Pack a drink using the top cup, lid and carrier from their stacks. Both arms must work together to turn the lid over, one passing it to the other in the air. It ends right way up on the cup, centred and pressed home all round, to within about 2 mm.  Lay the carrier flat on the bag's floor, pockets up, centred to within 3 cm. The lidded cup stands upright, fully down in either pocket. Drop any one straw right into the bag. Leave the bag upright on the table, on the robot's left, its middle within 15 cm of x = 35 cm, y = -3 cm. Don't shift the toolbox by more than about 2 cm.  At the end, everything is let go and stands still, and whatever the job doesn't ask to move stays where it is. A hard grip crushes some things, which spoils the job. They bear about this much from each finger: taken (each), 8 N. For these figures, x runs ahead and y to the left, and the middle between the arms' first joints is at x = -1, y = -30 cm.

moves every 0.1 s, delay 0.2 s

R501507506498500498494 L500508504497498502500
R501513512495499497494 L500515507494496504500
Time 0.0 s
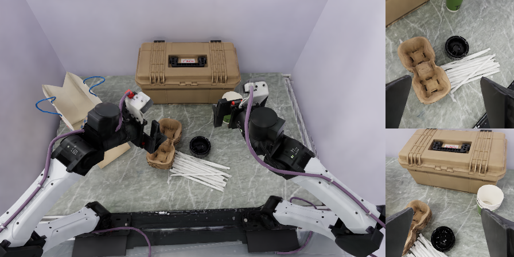C559 R529643362470510595595510529088 L472660348565541563573487433089

R504530528489499492480 L501535516487490510500
R503546541483497488483 L501551524481485515500
R501558551478495485471 L500562530477481518500
R498558553476493485482 L499563532475479519500
R496551551477491487470 L499556532477478518500
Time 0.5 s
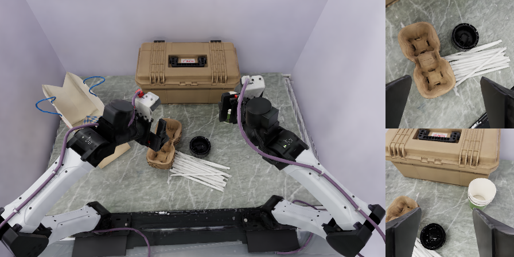C559 R533656375477528593597503523062 L472676354551562559581487443089

R497546550479491488482 L499553532478477518500
R499541550480491488481 L498545527481479516500
R501542551480492487493 L496538523484481514500
R501538544482492488492 L495523516489485510500
R502534536485493489500 L494511512493488507500
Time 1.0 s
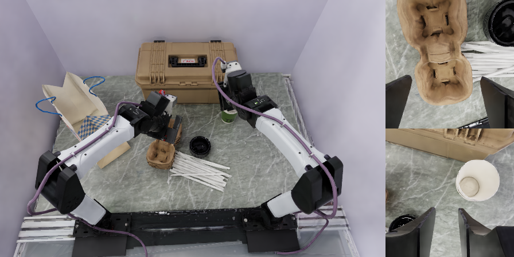C559 R533681397482562577596493529026 L474701365521588543594494466089

R502520523489494493500 L495500508497491504500
R502508516494496495500 L496495505500494502500
R502497509498497498500 L496494504501496501500
R501492505 L497494504501497501500
R500491504 L497494503
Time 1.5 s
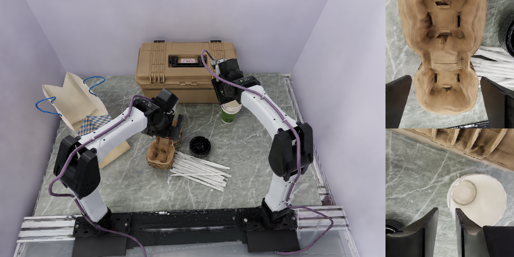C559 R534694407486575564593488535023 L474705367512591538597498474089

R500491505 L497494503
R500490506 L498494503
R500490506 L499496503
R500491505 L499498502
R500496503
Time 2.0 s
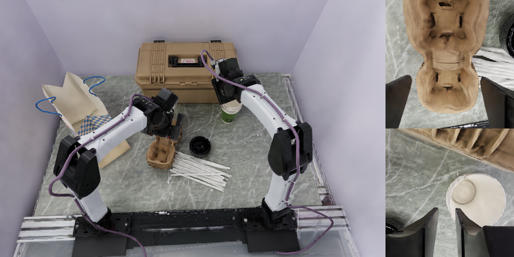C559 R534693407485575564593488536023 L473704368511591540597498476089

hold
hold
hold
hold
R501504501 L501504501
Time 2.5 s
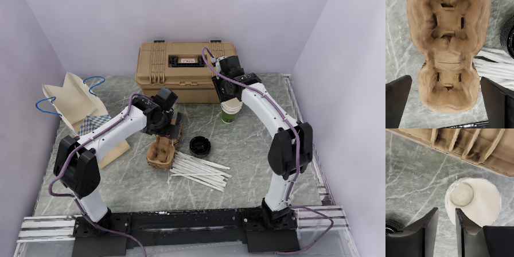C559 R534692408485575565592488536023 L473704368511591539597499477089

R502508502 L502507502
R504517502 L502514504500499499500
R504526502 L503521505
R503530501 L503524505
R501526501 L502527502
R499516504 L502524501
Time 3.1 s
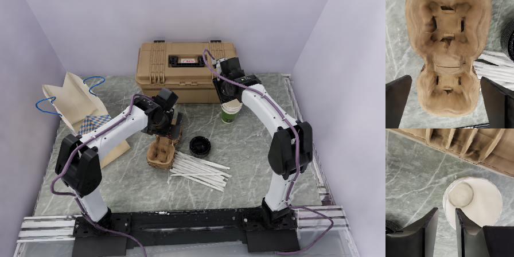C559 R535697408485576563592488536023 L473707369510591539597499478089

R499512504 L502520501
R499509503 L502516501
R500509501 L501513501
R500509500 L501511500
R501509500 L500509499
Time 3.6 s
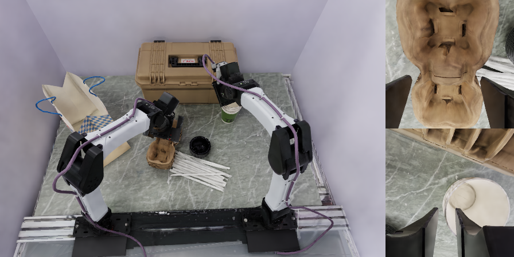C559 R535699409485575565592488536023 L473712370510591539597498478089

R501509499 L500509498
R501508499 L499509497
R500503500 L499509497
L500507498
L501503500
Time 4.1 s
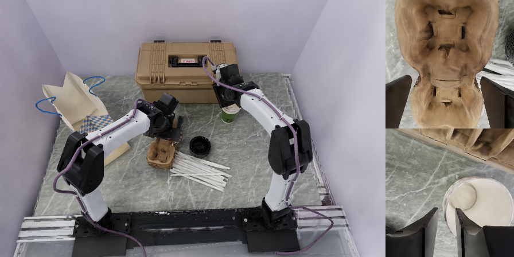C559 R535702408485575564592488536023 L473713369510591539597498478089

hold
hold
hold
hold
hold
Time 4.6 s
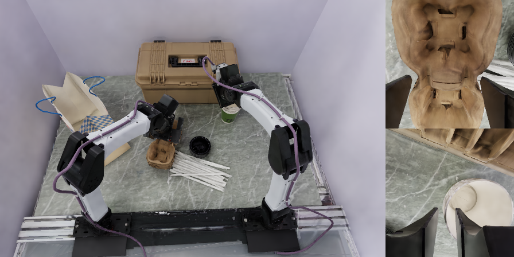C559 R535701409485574565592488536023 L473714370511591540597498478089

R500500499499500500482 L500500499499500500480
R500500499499500500482 L500500499499500500480
R500500499499500500488 L500500499499500500486
hold
hold
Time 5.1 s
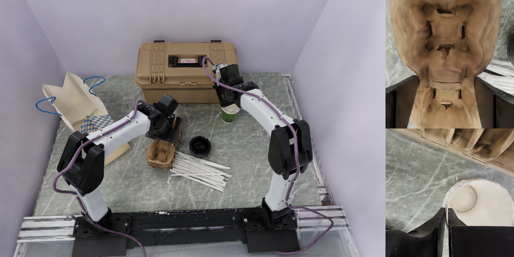C559 R535702409484574565592488536005 L473714370511591540597498478072

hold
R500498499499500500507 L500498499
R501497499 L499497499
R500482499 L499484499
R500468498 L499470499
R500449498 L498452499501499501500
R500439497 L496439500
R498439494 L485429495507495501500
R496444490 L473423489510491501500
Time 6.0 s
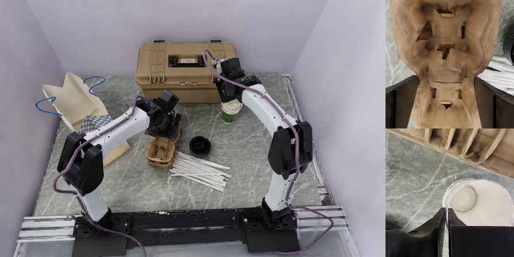C559 R535689409484574566592488536004 L474705371511591540598498478072

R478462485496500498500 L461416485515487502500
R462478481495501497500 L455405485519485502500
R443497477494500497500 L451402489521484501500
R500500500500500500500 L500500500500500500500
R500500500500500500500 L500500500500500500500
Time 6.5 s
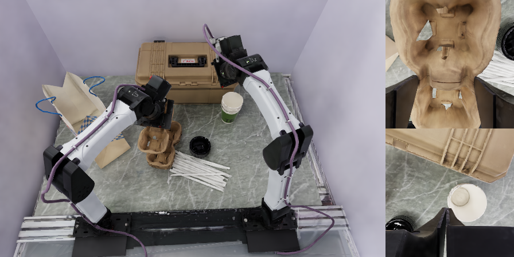C559 R525671407481572566592489539002 L466678368506584553599500489072

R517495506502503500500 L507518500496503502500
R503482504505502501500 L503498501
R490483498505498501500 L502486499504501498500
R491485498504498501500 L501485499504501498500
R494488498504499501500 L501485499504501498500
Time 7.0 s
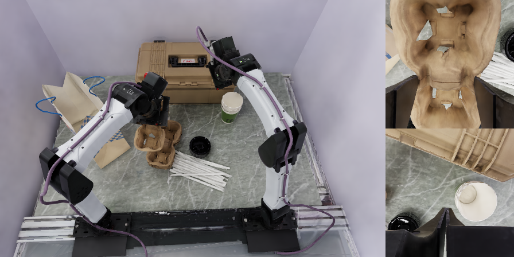C559 R526674408482575564592489538002 L465681368503586550600501491072

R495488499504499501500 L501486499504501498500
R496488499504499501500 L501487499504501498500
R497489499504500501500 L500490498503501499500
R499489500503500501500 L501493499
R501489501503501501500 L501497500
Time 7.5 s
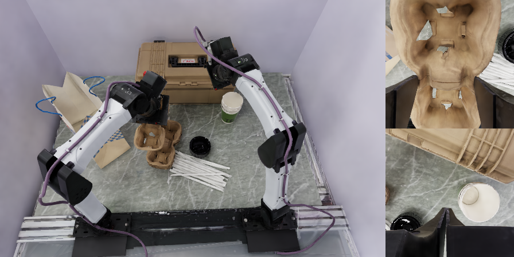C559 R524674407481575564591489539002 L465679368505585553600500491072

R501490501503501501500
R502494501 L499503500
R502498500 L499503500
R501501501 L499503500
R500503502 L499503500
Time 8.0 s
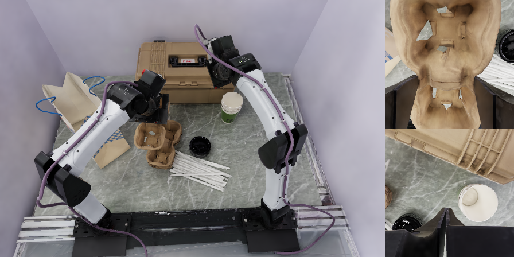C559 R524670407480572566591489539002 L465677368506584554600499491072

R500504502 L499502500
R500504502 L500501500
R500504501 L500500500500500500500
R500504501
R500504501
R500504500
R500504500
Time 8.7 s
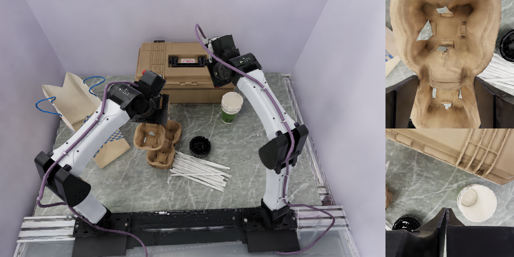C559 R524670407480572567592489539002 L465677368506584554600500490072

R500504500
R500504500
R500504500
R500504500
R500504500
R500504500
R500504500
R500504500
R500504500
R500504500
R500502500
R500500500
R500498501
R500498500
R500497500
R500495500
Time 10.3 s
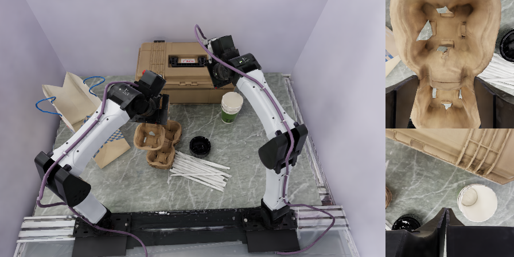C559 R524671407481573566591489539002 L465677368506584554600500490072

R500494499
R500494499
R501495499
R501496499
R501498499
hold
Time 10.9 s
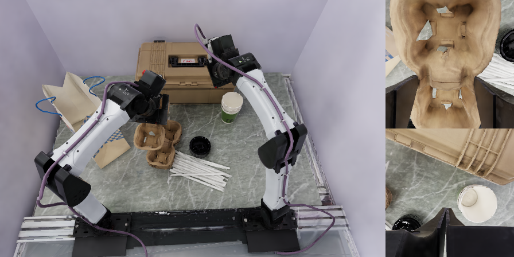C559 R524670408481572566592489539002 L465677368506584554600500490072

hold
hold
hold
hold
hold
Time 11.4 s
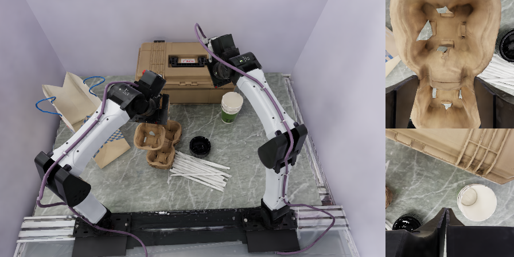C559 R524670407481573566592489539002 L465677368506584554600499490072

R503508500500500500514
R506514500500500500506
R515533501499501499512
R523541501500501499505
R527535504503502501511
R524524508506501502500
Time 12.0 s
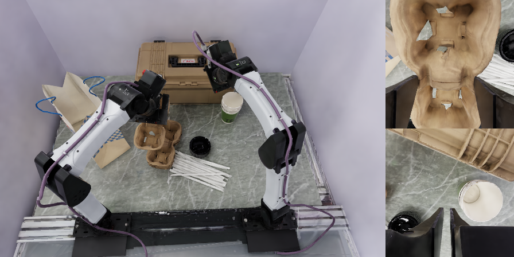C559 R527684406485579560592488538016 L465677368506584554600499490072

R513508510509499503500
R506500509509498503500
R501492507508497503500
R500488504507497503500
R500487502506497503500
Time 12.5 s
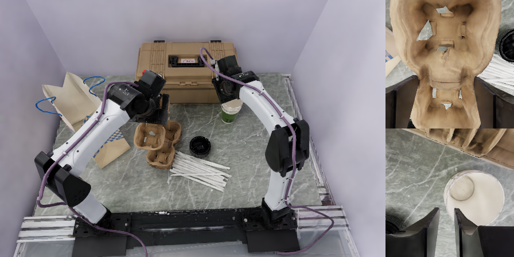C559 R535695407488579560593487535020 L465677368506584554600499490072

R500488500505497503500
R501489499504497502500
R501490499504498502500
R501491499504498502500
R500494500503499502500
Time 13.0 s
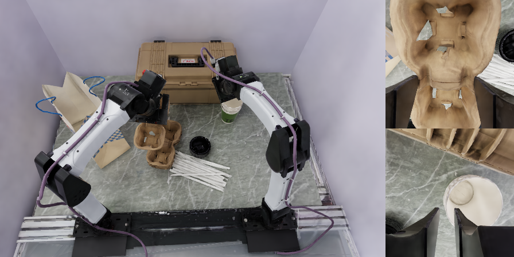C559 R535693408487577563593487535020 L465677368506584554600499490072

R499498500
R499501501
R500504500
R500504500
R500504500
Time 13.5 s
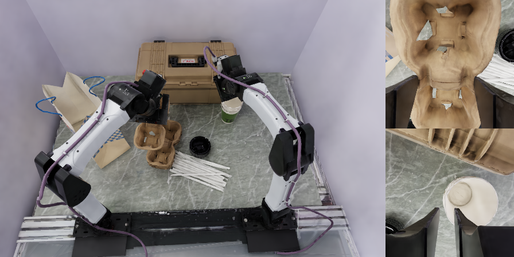C559 R535691408484574565592488536020 L465677368506584554600499490072

R500503500
R500503500
R500504500
R500503500
R500503500
R501508500
R501513501
R501521502
R501526503
R500524505
R500520505
R499512506
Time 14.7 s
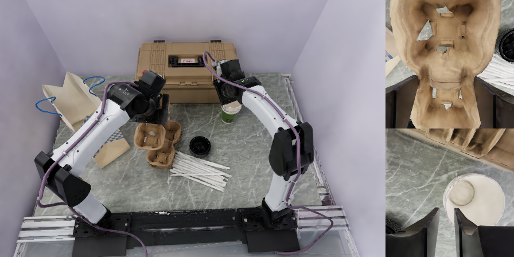C559 R535698407485576563592488536020 L465677368506584554600499490072

R499509506
R499505505
R499504504
R499504503
R500504502
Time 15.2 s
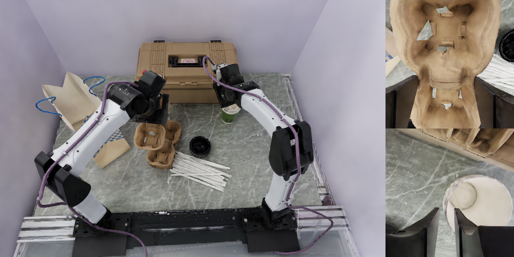C559 R535700408485575565593488536020 L465677368506584554600499490072

R500505502
R500505501
R500504501
R500502500
hold
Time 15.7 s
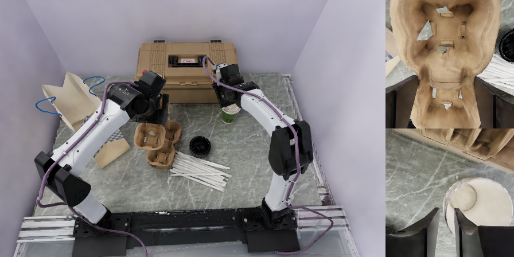C559 R535701408485575565593488536020 L465677368506584554600499490072

hold
hold
R500499500500499500485
R500499500500499500485
R500499500500500500490
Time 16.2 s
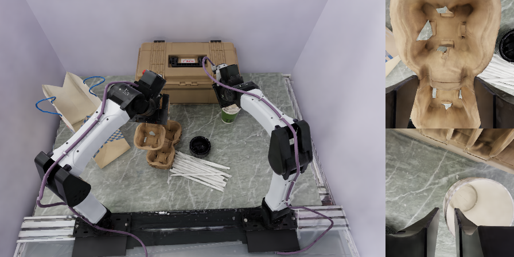C559 R535702408485575564593488536016 L465677368506584554600499490072

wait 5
R500498500 L495492501502498500500
R500496500 L490484502504496500500
R500490500 L476463505509490501500
R500483499 L462443507514485502500
R500473498 L447429508518479504500
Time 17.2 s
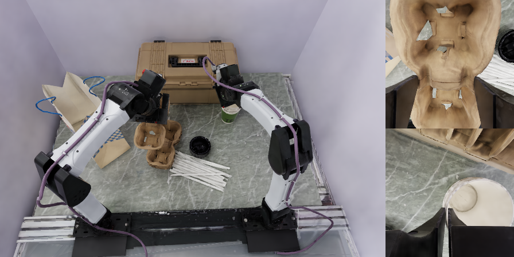C559 R535702408485575564592488536005 L465675368506583555600499491072

R499465498 L437425506519477505500
R499459497 L428432504517476506500
R500456494 L423441504515476507500
R500451492 L416454505509477507500
R501449491 L415462506505479507500
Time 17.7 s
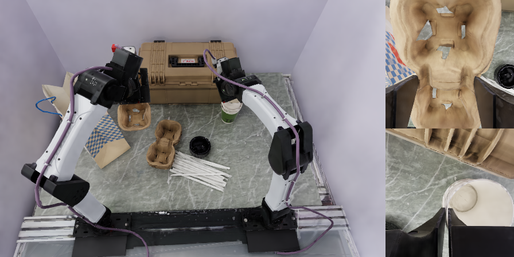C559 R535691409484574566592488536005 L447647374491566574599497515072

R492453489497500499500 L413472510502481507500
R485463486496500498500 L415485514498483507500
R466481481494500498500 L424505516494484506500
R451494478493500497500 L432513516493485503500
R443506478494500497500 L453529512491483499500
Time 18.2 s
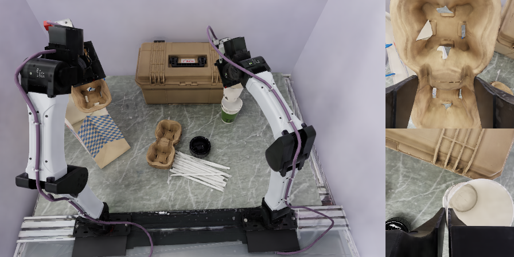C559 R531671409482571568592488536005 L413632378465556575590497544072

R444513481495500497500 L468536511492481496500
R452525485497498497500 L483536509493484495500
R456531490499496498500 L488534508494486496500
R457537494500493499500 L491521507497489498500
R453543498502492500500 L491513506499492499500
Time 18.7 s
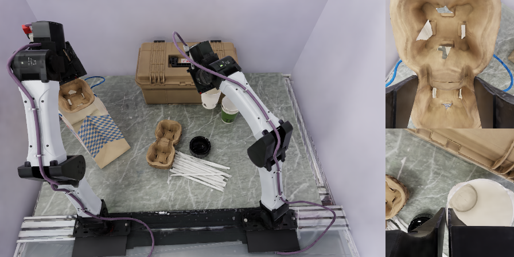C559 R508678402479576561589488545005 L401642381455565562580499559072

R451545501503490501500 L492507505500494500500
R451547502503489502500 L492506504500495501500
R462545503504492502500 L493507504499495501500
R472543504504494503500 L493507504499496501500
R483536504504497503500 L494505503499496501500
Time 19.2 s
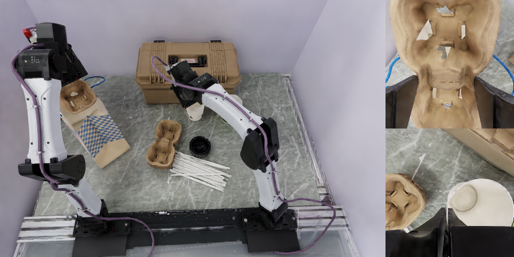C559 R493697400474578557583488555005 L400644381454566560578498563072

R487528505504498503500 L495505503499498501500
R488516505504498503500 L498504502
R489510504504498503500 L499502501
R490506502503498502500
R492506500
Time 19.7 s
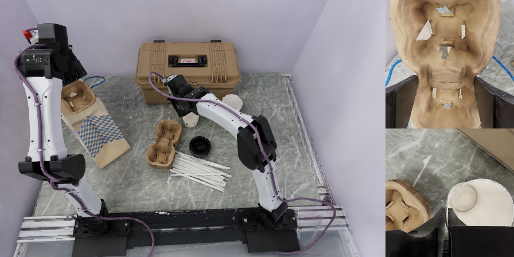C559 R491708401472576558582488555005 L398645382451566558576499565072

R493503499
R494504498
R495505497
R495505497
R495504497
